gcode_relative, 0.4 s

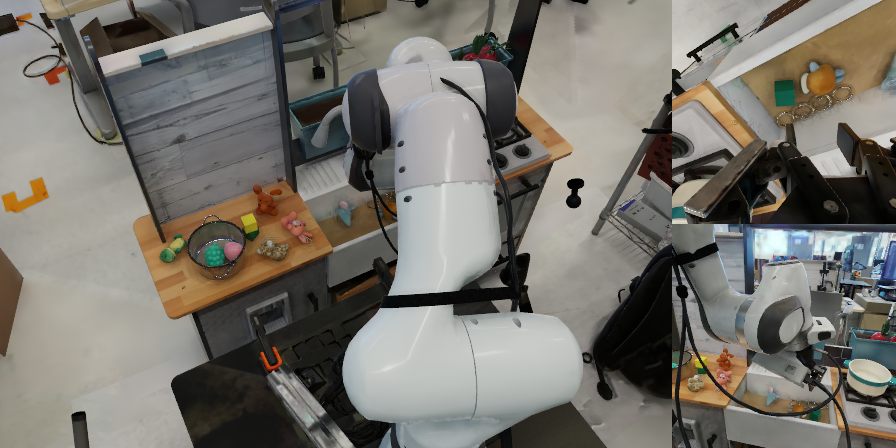R 612 -318 66, 22 -21 -95, 46 88 -9, 39. Camera -193 242 1140, 55 -26 -79, -43 -90 0

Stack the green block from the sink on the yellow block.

G91 G1 X-5.2 Y-14.2 Z-7.6 A-0.5 B0.0 C0.9 S39.1
